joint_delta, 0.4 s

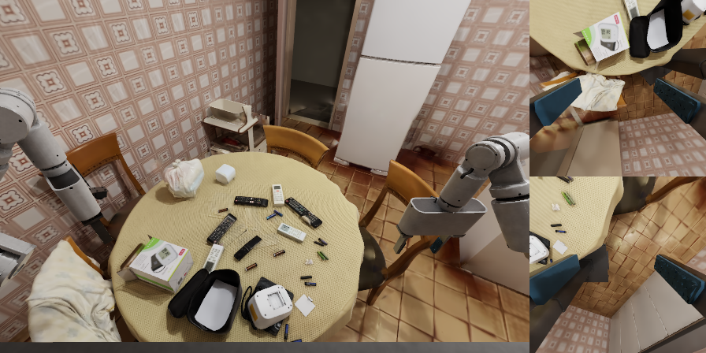R joints -50 57 78 -100 45 132 21, 403 -425 299, -2 -1 -100, 0 -100 1, 94. L joints -141 -66 124 -107 -64 132 -16, 405 423 397, -7 -2 -100, -65 -76 6, 94. Torso joints 425. Base. Camera 56 -1 879, 75 0 -66, 0 -100 0

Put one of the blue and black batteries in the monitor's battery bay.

B517490511
